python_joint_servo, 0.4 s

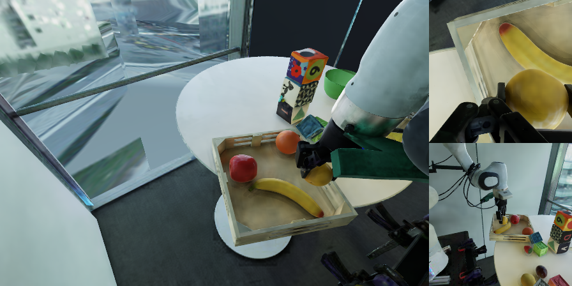R joints -31 -9 47 -153 6 150 49, 422 101 116, 6 -4 -100, 62 78 1, 58. Camera 322 446 498, 58 -39 -72, -55 -83 0
arm.servo_j([-0.539, -0.156, 0.821, -2.664, 0.104, 2.614, 0.852])
arm.gripper.move(0.058)

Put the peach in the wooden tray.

arm.servo_j([-0.467, 0.227, 0.846, -2.459, -0.333, 2.596, 1.327])
arm.gripper.move(0.019)
